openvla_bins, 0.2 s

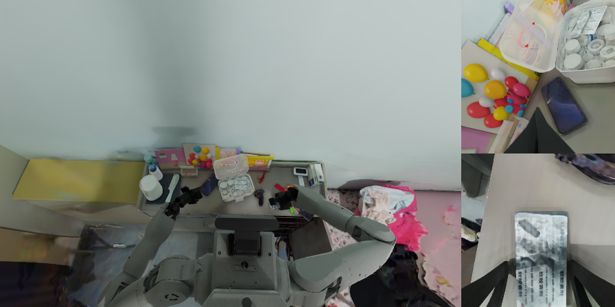R 307 327 1423, -27 51 82, -23 -86 46, 63. L -180 196 1267, 56 -39 73, 41 90 16, 0. Camera 1426, 1 -46 -89

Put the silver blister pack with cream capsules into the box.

128 129 127 128 128 128 154 128 128 128 128 128 128 0
